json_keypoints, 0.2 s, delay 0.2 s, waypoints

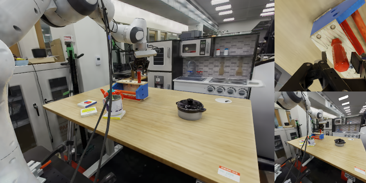R 796 123 182, 14 16 -98, -80 60 -2, 49. Camera -20 -415 348, 79 55 -29, 55 -83 -6
{"arm": {"points": [778.2, 102.9, 298.9, 823.3, 101.7, 182.5, 767.8, 143.4, 181.2]}}

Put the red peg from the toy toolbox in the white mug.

{"arm": {"points": [778.7, 104.7, 300.1, 808.4, 117.9, 183.6, 784.8, 136.4, 183.5]}}
